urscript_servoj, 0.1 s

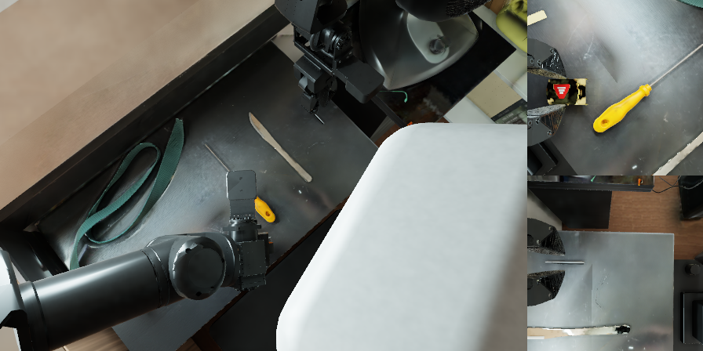R joints 66 -155 -17 -89 15 -35 19, 358 -269 54, -17 0 -99, 0 100 0, 18. L joints 92 154 49 -122 130 11 55, 240 35 34, 13 -10 -99, -62 -78 0, 33. Camera 166 58 877, 18 -16 -97, -66 -75 0
servoj([1.1601, -2.7113, -0.2929, -1.5549, 0.2645, -0.6150, 0.3261]) # right
rq_move(205) # right
servoj([1.6044, 2.6934, 0.8613, -2.1335, 2.2687, 0.1930, 0.9683]) # left
rq_move(163) # left

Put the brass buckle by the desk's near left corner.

rq_move(203) # right
servoj([1.5635, 2.6741, 0.8834, -2.1789, 2.3007, 0.2047, 0.9886]) # left
rq_move(186) # left
